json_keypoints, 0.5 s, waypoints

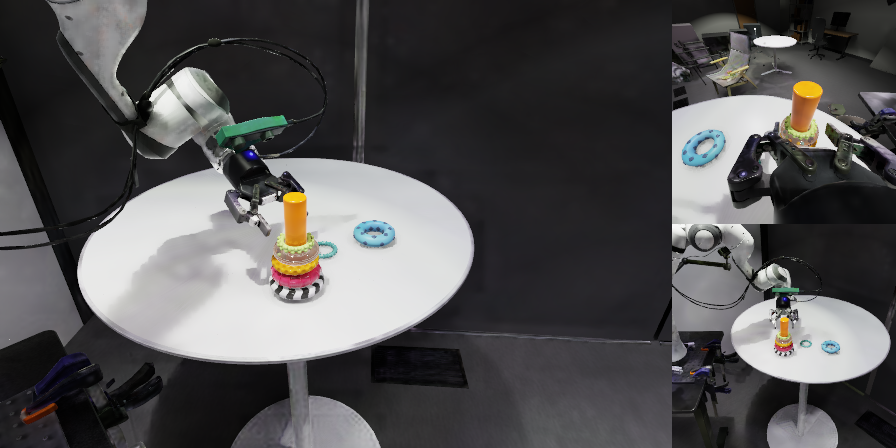R 562 34 129, 1 -87 -50, -100 -2 0, 78. Camera 184 -486 482, 61 63 -48, 72 -69 0
{"arm": {"points": [560.9, 137.8, 188.6, 611.6, 34.6, 128.6, 513.4, 32.9, 128.9]}}

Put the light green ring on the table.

{"arm": {"points": [558.0, 108.9, 169.7, 609.6, 6.2, 109.6, 511.3, 4.4, 108.7]}}
